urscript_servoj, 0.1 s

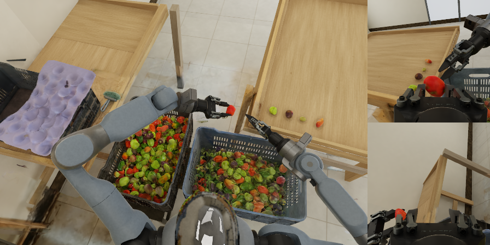R joints -88 12 54 126 148 -12 6, 495 -186 265, 76 64 -15, 12 -35 -93, 60. L joints 105 59 -77 -95 -97 1 37, 505 -102 315, 13 -85 -51, -98 -2 -22, 36. Camera -5 1 1161, 47 9 -88, 4 -100 -8
servoj([-1.5340, 0.2051, 0.9391, 2.1968, 2.5813, -0.2132, 0.1001]) # right
rq_move(107) # right
servoj([1.8343, 1.0224, -1.3459, -1.6523, -1.6863, 0.0123, 0.6386]) # left
rq_move(165) # left

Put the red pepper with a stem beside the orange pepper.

servoj([-1.4425, 0.2459, 0.8562, 2.2665, 2.6044, -0.1883, 0.0233]) # right
rq_move(106) # right
rq_move(183) # left
